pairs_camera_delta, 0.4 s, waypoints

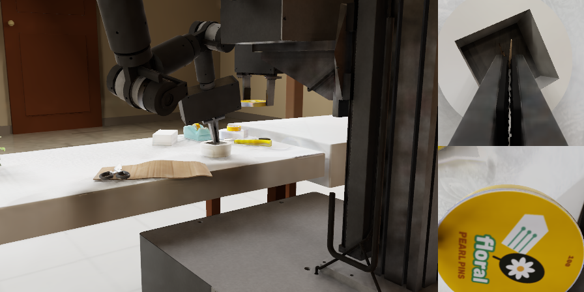R 111 -131 1283, 0 98 19, 64 15 -75, 84. L -11 -24 1241, 12 81 58, 92 -30 23, 0. Camera 265, 0 -98 -19

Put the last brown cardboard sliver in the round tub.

R: position x=-2 y=+1 z=-1 rotation rx=+0.0 ry=+0.1 rz=-0.1 grip=-10 | L: position x=+1 y=+7 z=+3 rotation rx=-0.6 ry=-0.6 rz=-0.3 grip=-1
